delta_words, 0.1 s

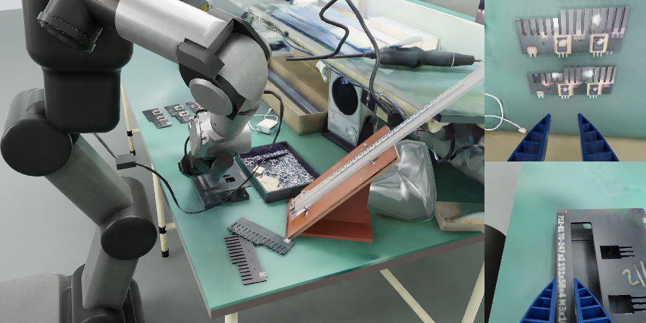R -116 658 1031, -24 68 69, 94 -1 34, 18. L -85 593 1545, 16 98 8, -45 0 90, 30. Camera 705, 0 52 86, 100 0 0

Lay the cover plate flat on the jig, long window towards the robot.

R left 7 down 20 cw 1 close 18 L right 0 tipaway 0 open 1
